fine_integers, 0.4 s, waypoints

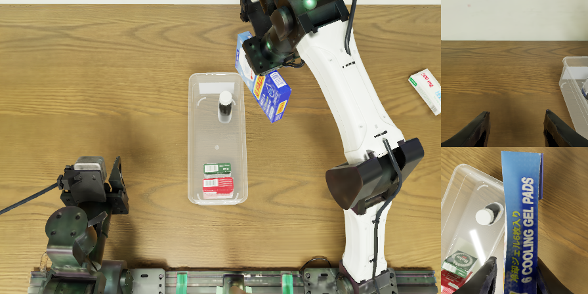R 426 -51 246, 24 17 -96, 44 -89 -5, 28. L 222 246 226, 95 0 -31, 1 -100 1, 40. Camera 30 35 893, 32 -1 -95, 0 -100 1
42555,-5095,24583,-29212,-6733,-4121,2779,22166,24601,22555,25411,168,18373,4045

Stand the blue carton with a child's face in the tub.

40682,193,26481,-30162,-3503,-5627,2533,21739,24966,21227,25633,-40,18282,3954
